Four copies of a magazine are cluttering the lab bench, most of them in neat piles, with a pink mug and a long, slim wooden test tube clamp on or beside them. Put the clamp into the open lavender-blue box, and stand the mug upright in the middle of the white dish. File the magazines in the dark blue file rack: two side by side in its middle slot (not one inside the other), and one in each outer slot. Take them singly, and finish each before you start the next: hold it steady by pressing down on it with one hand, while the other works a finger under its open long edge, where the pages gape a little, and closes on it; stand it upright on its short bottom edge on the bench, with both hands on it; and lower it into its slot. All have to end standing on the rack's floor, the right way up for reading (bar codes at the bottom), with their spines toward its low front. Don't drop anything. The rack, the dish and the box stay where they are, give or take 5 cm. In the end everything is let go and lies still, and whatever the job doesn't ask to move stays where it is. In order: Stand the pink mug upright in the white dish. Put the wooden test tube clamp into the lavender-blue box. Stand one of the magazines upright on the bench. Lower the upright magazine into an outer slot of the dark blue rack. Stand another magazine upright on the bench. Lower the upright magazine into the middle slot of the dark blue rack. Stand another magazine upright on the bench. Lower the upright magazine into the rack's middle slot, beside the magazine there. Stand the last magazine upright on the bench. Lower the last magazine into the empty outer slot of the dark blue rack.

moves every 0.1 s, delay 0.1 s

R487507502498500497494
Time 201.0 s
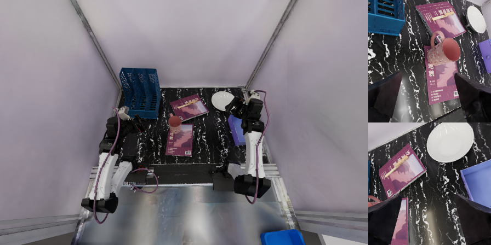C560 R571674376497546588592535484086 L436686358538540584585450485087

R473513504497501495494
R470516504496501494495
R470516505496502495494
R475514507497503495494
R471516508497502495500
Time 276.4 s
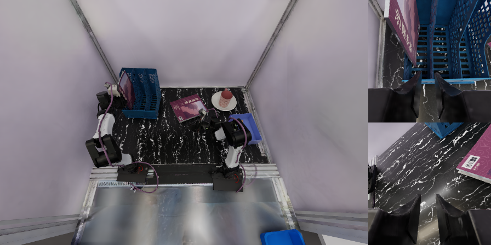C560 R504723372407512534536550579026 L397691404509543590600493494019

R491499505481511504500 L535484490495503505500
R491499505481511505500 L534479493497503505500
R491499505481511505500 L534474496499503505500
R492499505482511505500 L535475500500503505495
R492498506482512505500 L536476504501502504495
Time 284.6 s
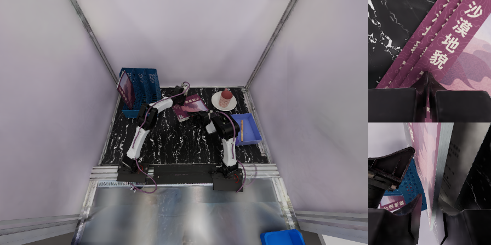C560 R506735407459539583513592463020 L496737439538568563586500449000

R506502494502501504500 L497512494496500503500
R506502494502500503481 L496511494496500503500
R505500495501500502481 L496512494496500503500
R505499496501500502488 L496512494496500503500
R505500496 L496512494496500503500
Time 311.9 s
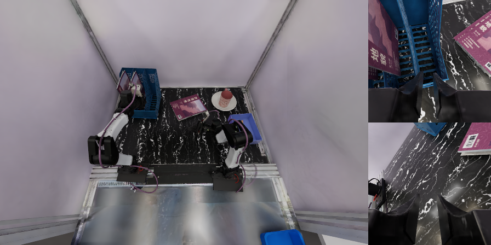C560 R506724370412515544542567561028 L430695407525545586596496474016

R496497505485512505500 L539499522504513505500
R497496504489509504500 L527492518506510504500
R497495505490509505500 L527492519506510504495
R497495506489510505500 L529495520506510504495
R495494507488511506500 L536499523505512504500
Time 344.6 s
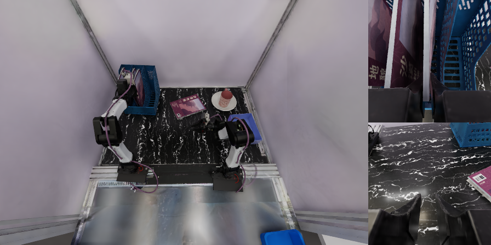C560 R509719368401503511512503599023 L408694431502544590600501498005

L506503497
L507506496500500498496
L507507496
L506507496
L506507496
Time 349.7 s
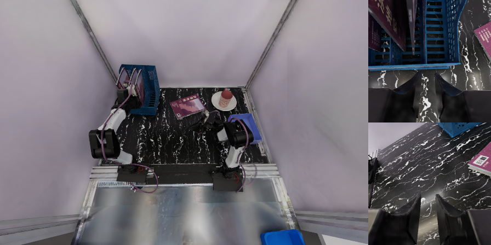C560 R508720370405506530530539587023 L417702407513558581599489491021

R498507501485508502500 L508442510519506511500
R498507502484509502505 L513442519521508511493
R497506503484509503505 L516445528523509510493
R496505503482510504500 L526448532523511510495
R497504502486508503500 L517451533523508509500
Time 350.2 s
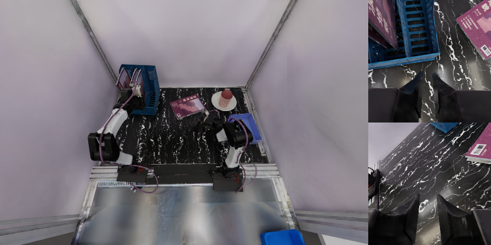C560 R507722371408509538537554576028 L429699403524561576597489477014

R497504502486508503500 L517460538522508508500
R497504503486509503500 L516466541522508508500
R496503504484510504500 L524469546522510508500
R497502503487508503500 L519465544523508507500
R497502504487508504500 L519463547525508506500
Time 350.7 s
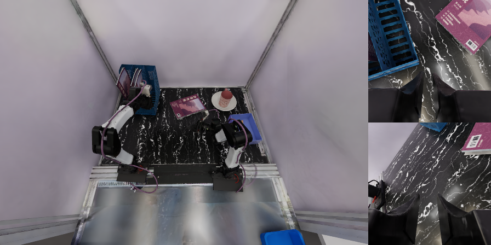C560 R505723372412513545542566562028 L442703405536564568592489462014

R496502505487509504500 L519463550526509505500
R494502506486510504500 L526465555526510505500
R495502505489508504500 L520464552526508504500
R496501507488509504500 L521466552526508504495
R496499509488510505500 L522467554527509503495
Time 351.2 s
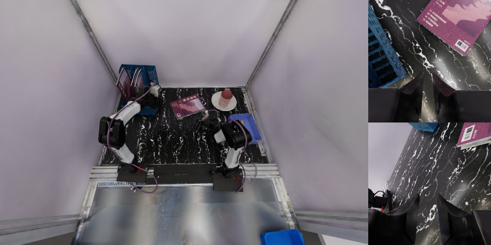C560 R504724372416518550544576547028 L453709409545566560586488450014

R494500510487511505500 L528468559527510503500
R494498509490509504500 L522467555527508502500
R493497512491509505500 L522471554527508502500
R493495515491510506500 L523471556527508501500
R491494518490511507500 L529473562528509501500
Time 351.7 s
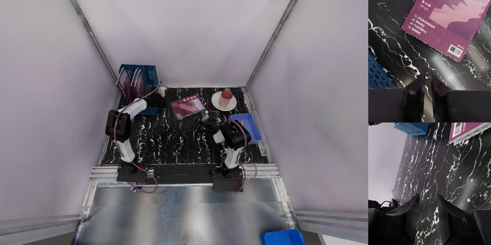C560 R503726373420523556546583530028 L464716413552568552578486440009

R492494516492509506500 L523470558527507501500
R492496517491510506505 L522474556527506501500
R492499517490511506505 L522475558527506500500
R489499518489512506500 L527478563527507500500
R491500516491510505500 L522476558526506500500
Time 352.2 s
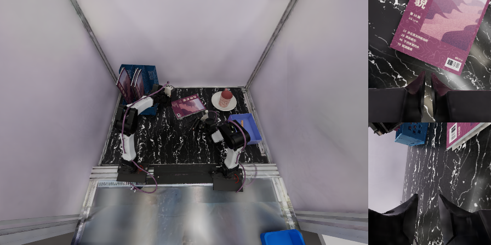C560 R500725377425525562543589515032 L474723420558568546571486432009

R492502517490511505500 L521481557525505500500
R492504518489512505500 L520481558525505500500
R490505520488513506500 L524484563526506499500
R491505517491510505500 L518482556525504500500
R492506517490511505500 L518487554524504500492
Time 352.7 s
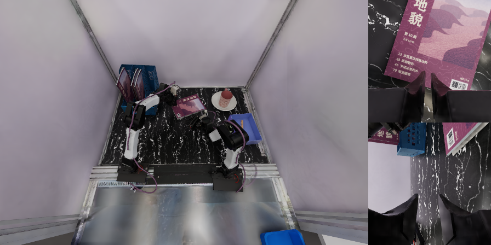C560 R497725381431529567539592500032 L483731428562567541565485426009

R492506518489512505500 L520486556524504500492
R489505519488513506500 L525486564525505499500
R491504517491510505500 L519482558524503499500
R490506519488512506500 L510478546523502500500
R489508521486515507500 L502470538523500500500
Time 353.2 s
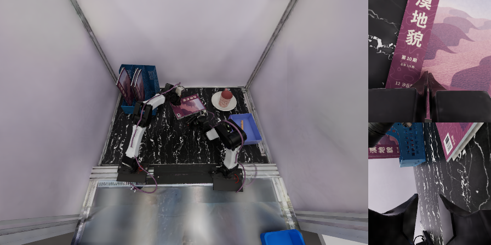C560 R494725385438533571533593485032 L491740436564567538561485422000

R485517523486513505500 L500466538524500499500
R485525521488510503500 L500466538523500499500
R490531519489508500500 L500466538523500499500
R493530516491506499500 L500466538523499499500
R492521515495504500500 L500467537522499499500
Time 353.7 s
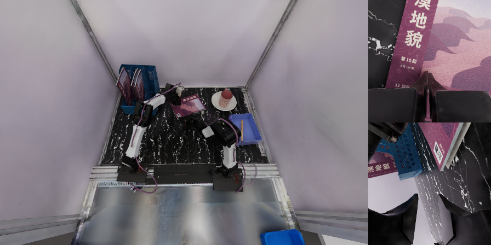C560 R489731390445542572527591468032 L491740436565567537560486421000

R491513515498503500500 L500470535521498499500
R492510514 L500473531518498498500
R492509513 L501477525514498497500
R492508513 L502481519510498497500
R493509513 L503484513508499497500
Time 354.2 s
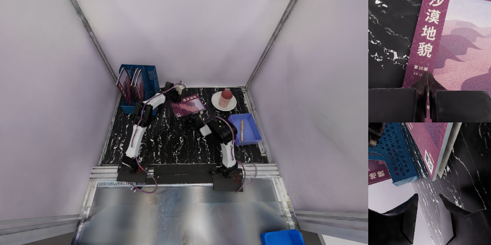C560 R488735394446545572527589464032 L491735442564562545559498420000

R493509512 L503488509505499497500
R494508510 L502493504503500498500
R495506508 L501497500
R496504507
R496502507 L499500498
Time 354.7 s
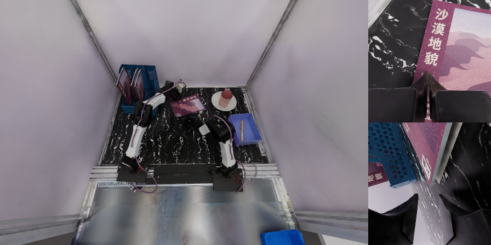C560 R487738396447545571527589464032 L492732445565557550560502420000

R496502507 L499501497
R497502505 L499501497
R498502502 L499501497
R499500501 L499501497
R499498501 L499501497
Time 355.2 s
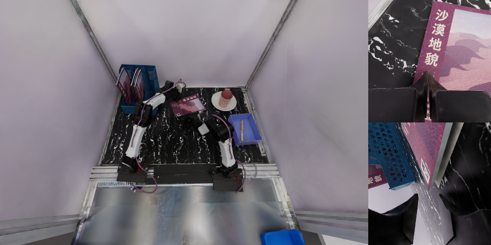C560 R486739397447545572527589463032 L492732446565557550560502420000

R499497501 L499501497
R499497501 L499501497
R499497501 L500500497
R499498501 L500499498
R499498500 L500498498
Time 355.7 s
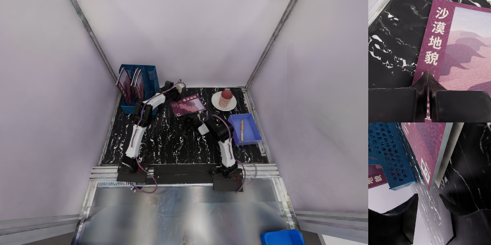C560 R486739397447545572527589464032 L492732445565558550560502420000

R500499500 L501498498
L501498498
L501497499
L501498499
hold
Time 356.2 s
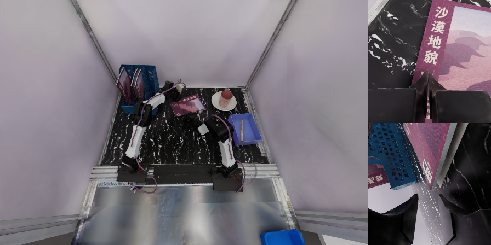C560 R486738397447544572526590464032 L492732445565558550560502420000

hold
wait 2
R504502503499501500500 L501515502
R508503506499502500500 L502529504502500499500
R515503510499504500500 L502537504501500499500
R520503514499505500500 L501542503500500500500
